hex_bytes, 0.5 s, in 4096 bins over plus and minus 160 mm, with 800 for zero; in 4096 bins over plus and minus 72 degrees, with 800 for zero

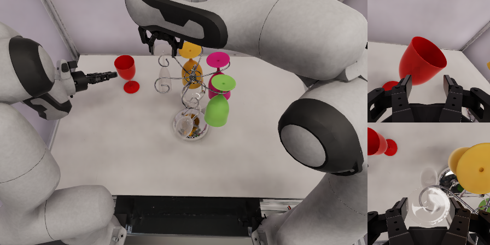R -68 573 588, -5 100 1, 99 5 -15, 57. L -302 788 677, 77 34 54, 62 -58 -53, 47. Camera 947, 0 87 50, 100 1 0

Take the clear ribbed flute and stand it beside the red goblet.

82B8367FE800800800CE28A8A5B6EE7797D15AE723
